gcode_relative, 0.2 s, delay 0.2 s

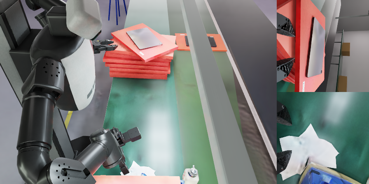R 251 -224 37, 26 3 -96, 37 -93 7, 56. L 118 485 268, 77 60 -21, 61 -79 0, 48. Camera 341 -747 1013, -4 73 -68, 100 6 0

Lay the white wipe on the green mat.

T1 G91 G1 X1.1 Y-1.0 Z-5.4 A0.0 B0.0 C0.0 S55.7
